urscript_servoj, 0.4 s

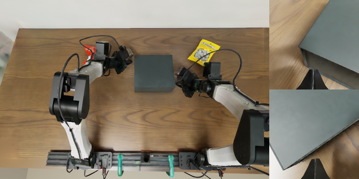R joints -1 97 49 -17 -34 -51, 355 -169 67, 36 54 -76, 84 -55 1, 0. L joints -7 124 76 -2 44 41, 484 74 65, 37 -74 -56, -90 -44 -1, 0. Camera 68 35 794, 34 2 -94, 1 -100 -2
servoj([-0.0226, 1.6950, 0.8607, -0.3039, -0.5950, -0.8818]) # right
rq_move(255) # right
servoj([-0.1247, 2.1705, 1.3289, -0.0342, 0.7745, 0.7162]) # left
rq_move(255) # left

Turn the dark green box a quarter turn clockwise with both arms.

servoj([0.0119, 1.6811, 0.8404, -0.2811, -0.5818, -0.8440]) # right
servoj([-0.1489, 2.1870, 1.3518, -0.0253, 0.7604, 0.6908]) # left
